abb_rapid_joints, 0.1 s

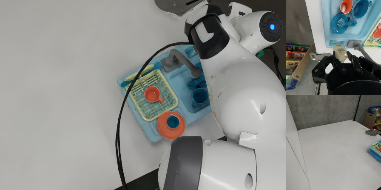R joints -36 37 -4 -106 42 151 -78, 556 -412 196, 37 8 -92, -10 99 4, 53. Camera 284 -49 1097, 22 -11 -97, -45 -89 0
MoveAbsJ [-35.8,36.7,-3.8,-105.9,41.8,150.8,-77.9], vmax, fine, tool0;
g_MoveTo 52.7;

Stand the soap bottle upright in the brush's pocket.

MoveAbsJ [-35.2,40.7,-3.7,-101.8,43.6,151.8,-76.7], vmax, fine, tool0;
g_MoveTo 12.8;
